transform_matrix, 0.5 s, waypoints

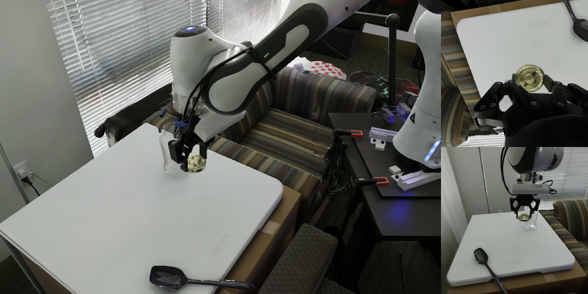R 660 118 170, 2 3 -100, 68 74 4, 65. Camera 594 775 760, 0 -77 -63, -100 0 0
matrix: -0.737 0.675 0.024 0.660 0.676 0.736 0.032 0.118 0.004 0.040 -0.999 0.170; gripper: 0.065

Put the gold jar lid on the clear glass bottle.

matrix: -0.623 0.782 -0.005 0.703 0.782 0.623 0.003 0.025 0.005 -0.002 -1.000 0.219; gripper: 0.025
